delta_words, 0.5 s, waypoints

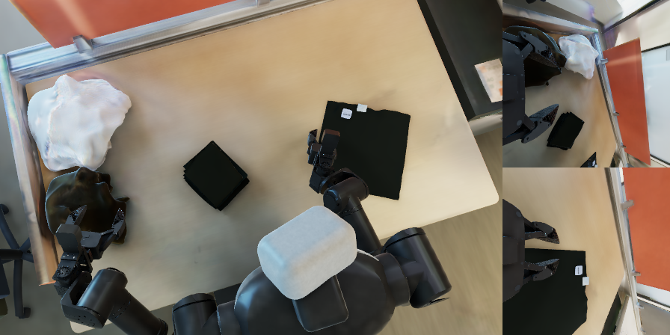R 254 1366 411, 17 65 75, 98 0 -22, 41. L -417 1154 131, 7 58 81, 100 1 -9, 92. Camera 1397, 0 98 21, 100 0 0

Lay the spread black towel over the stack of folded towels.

R left 2 down 16 tipaway 0 close 1
